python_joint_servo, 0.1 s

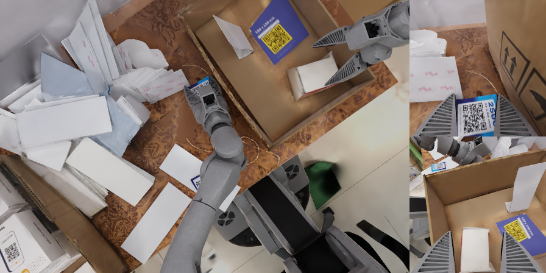R joints 39 -77 -125 -105 41 -36 65, 508 -277 246, 13 40 -91, 95 -30 0, 93. L joints 20 26 97 -82 -100 11 44, 689 -7 17, 70 -17 -70, -23 -97 0, 77. Camera 487 107 1050, 5 -3 -100, -57 -82 0
right.servo_j([0.677, -1.346, -2.177, -1.824, 0.720, -0.627, 1.127])
right.gripper.move(0.093)
left.servo_j([0.354, 0.457, 1.693, -1.431, -1.737, 0.187, 0.774])
left.gripper.move(0.077)

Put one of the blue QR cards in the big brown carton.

left.servo_j([0.353, 0.459, 1.692, -1.437, -1.737, 0.186, 0.778])
left.gripper.move(0.068)
